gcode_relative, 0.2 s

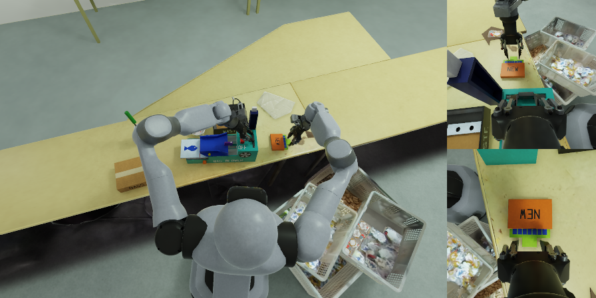R 625 -306 15, -2 21 -98, 100 8 0, 53. L 554 -73 155, 5 -58 -81, -100 -9 0, 40. Camera -95 41 1249, 46 3 -89, 6 -100 0

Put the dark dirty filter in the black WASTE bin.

T1 G91 G1 X1.0 Y-0.7 Z1.3 A0.0 B0.0 C0.0 S53.6
T2 G91 G1 X1.1 Y1.2 Z0.4 A0.1 B0.0 C0.1 S0.0
